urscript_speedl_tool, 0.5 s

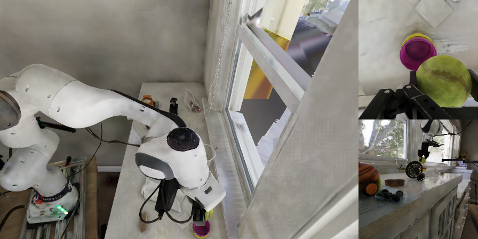R 76 644 286, 20 98 -2, 12 0 99, 62. Camera 753, 0 66 75, 100 0 0

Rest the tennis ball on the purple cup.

speedl(in_tool([0.010, -0.020, 0.064, 0.00, 0.00, 0.00]), a=5)
rq_move(191)
